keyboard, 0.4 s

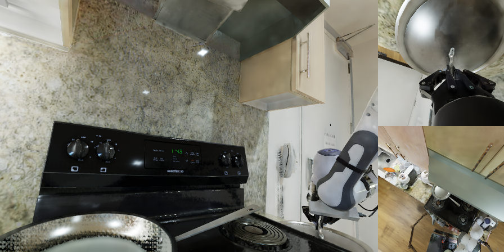R 555 245 801, 20 86 46, -92 1 39, 11. Camera 293, -1 -15 99, 100 -9 0

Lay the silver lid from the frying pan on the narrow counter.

> x11
